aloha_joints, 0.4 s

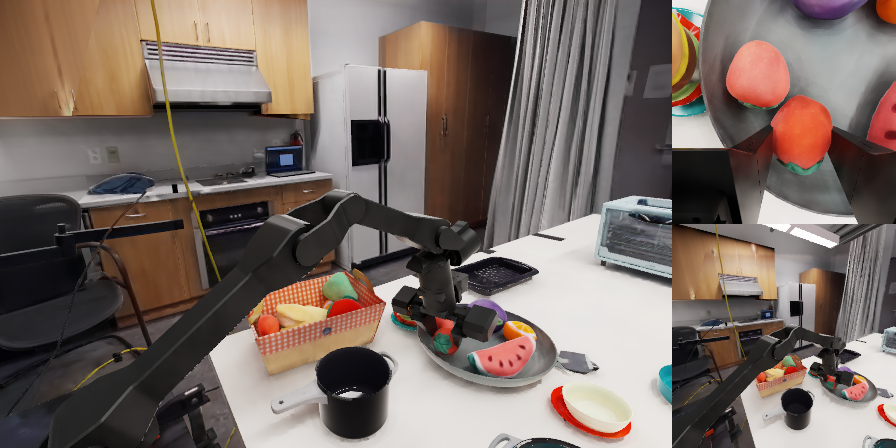R joints 11 148 125 -50 -1 -11, 552 113 36, 29 7 -96, 37 -93 5, 37. Camera 136 -315 429, 39 88 -26, 91 -42 -4
[0.199, 2.584, 2.183, -0.869, -0.011, -0.190, 0.43]

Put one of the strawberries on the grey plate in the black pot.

[0.199, 2.520, 2.248, -0.997, -0.012, -0.191, 0.00]
